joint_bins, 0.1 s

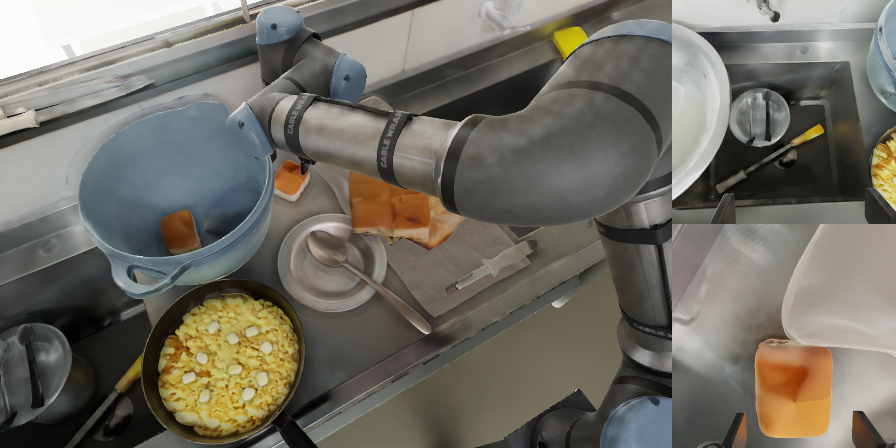R joints -68 -130 -74 -68 96 75, 713 -181 80, -7 8 -99, -81 -59 0, 73. L joints -45 -54 -110 -85 70 41, 379 407 432, 47 -1 -88, -1 -100 1, 88. Camera 152 5 798, 46 -24 -86, -47 -88 0

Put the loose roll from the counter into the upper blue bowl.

128 127 126 130 128 129 254 128 128 128 128 128 128 255
